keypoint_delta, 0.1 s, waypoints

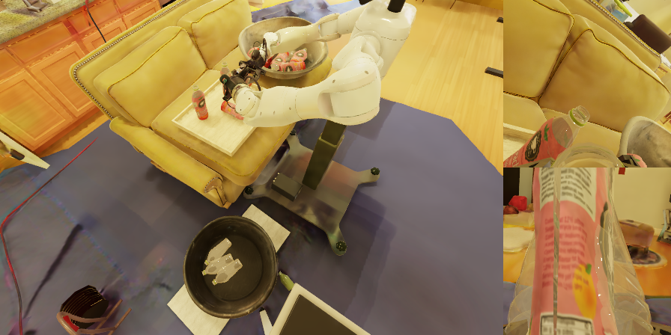R -50 719 937, -45 7 -89, -89 -11 44, 46. L -98 599 814, -32 24 92, 64 -66 39, 29. Camera 1127, -2 85 52, 100 2 0

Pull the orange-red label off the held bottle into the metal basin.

R503512509491504505508507497 L489479482490506495502492502
